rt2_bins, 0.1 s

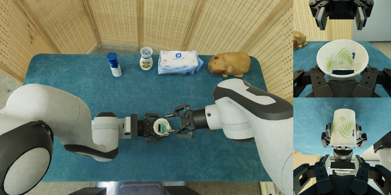R 362 -165 172, -1 83 -56, -100 -2 -1, 52. L 360 -154 90, 2 -100 -9, -100 -2 0, 60. Camera 217 -56 846, 36 -2 -93, -2 -100 2

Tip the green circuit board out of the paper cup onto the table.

0 128 116 127 129 128 128 0 128 128 128 128 128 128 75
